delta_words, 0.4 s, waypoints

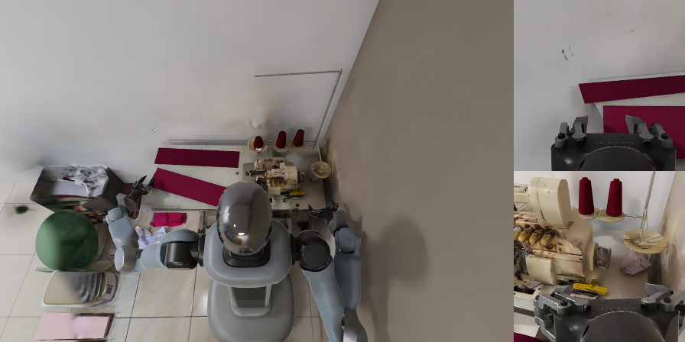R 317 1197 487, -20 57 80, 97 -3 26, 103. L -615 1343 691, 28 29 92, 96 0 -29, 55. Camera 1378, 1 88 48, 100 -1 0

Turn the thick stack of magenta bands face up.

L right 2 down 23 away 15 close 5
